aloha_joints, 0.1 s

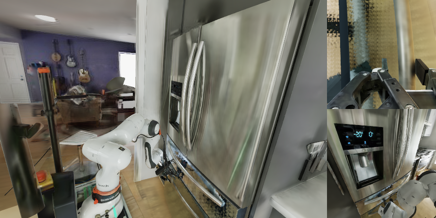R joints 33 72 -3 -88 -75 136 36, 586 187 -341, 44 -57 -70, -73 24 -65, 45. Camera -109 -624 600, 54 80 -26, 84 -54 7
[0.583, 1.251, -0.057, -1.543, -1.304, 2.381, 0.621, 0.51]

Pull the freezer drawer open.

[0.581, 1.280, -0.058, -1.514, -1.306, 2.393, 0.614, 0.50]
